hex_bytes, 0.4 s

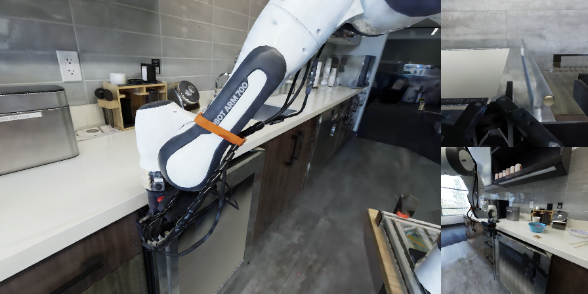R -112 439 411, 4 100 -2, -63 1 -78, 67. Camera 332, 2 40 92, 100 -5 0

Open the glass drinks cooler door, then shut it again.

7FF8008007FE7FD7F9E6C
